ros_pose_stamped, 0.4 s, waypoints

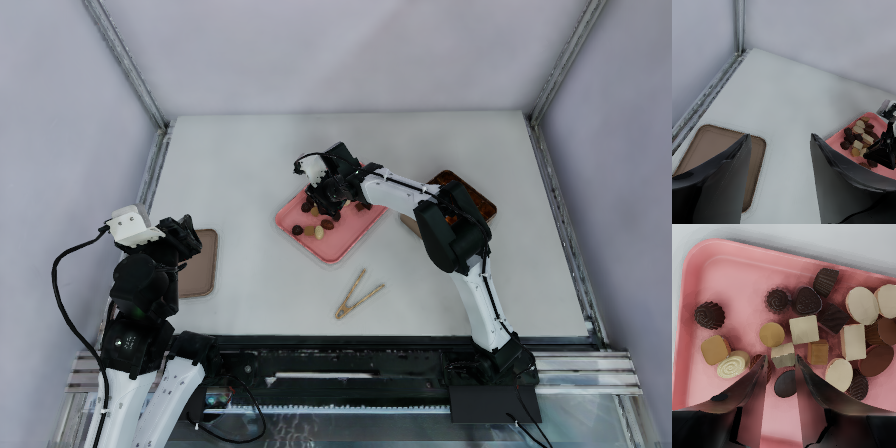R 410 60 51, 31 58 -76, 88 -48 0, 21. L 214 328 303, 97 23 -6, 23 -95 21, 53. Camera -171 -3 957, 50 3 -87, 0 -100 -3
right_pose: {position: {x: 0.4099, y: 0.0599, z: 0.0512}, orientation: {x: -0.806, y: -0.479, z: -0.300, w: 0.179}}
right_gripper: {position: 0.0214}
left_pose: {position: {x: 0.2137, y: 0.3276, z: 0.3029}, orientation: {x: -0.709, y: -0.159, z: -0.687, w: 0.007}}
left_gripper: {position: 0.0533}

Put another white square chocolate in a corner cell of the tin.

right_pose: {position: {x: 0.4163, y: -0.0227, z: 0.1233}, orientation: {x: -0.806, y: -0.463, z: -0.326, w: 0.171}}
right_gripper: {position: 0.0000}
left_pose: {position: {x: 0.2138, y: 0.3276, z: 0.3028}, orientation: {x: -0.709, y: -0.159, z: -0.687, w: 0.007}}
left_gripper: {position: 0.0536}
